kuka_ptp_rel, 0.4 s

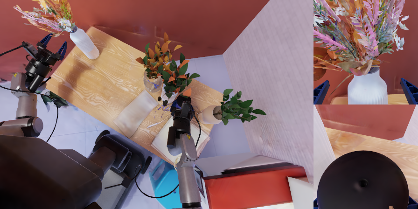R joints -23 -60 46 -90 2 15 -24, 512 -280 110, 81 24 -53, 28 -96 0, 74. L joints -3 19 42 -75 -59 -46 16, 456 490 257, 99 -5 12, -5 -100 0, 95. Camera 290 -219 850, 18 10 -98, 48 -88 0

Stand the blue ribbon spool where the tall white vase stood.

R: PTP_REL {A1 4.65, A2 -1.66, A3 -2.79, A4 -4.12, A5 1.79, A6 0.51, A7 0.57}
R: GRIP(33.6)
L: GRIP(95.7)
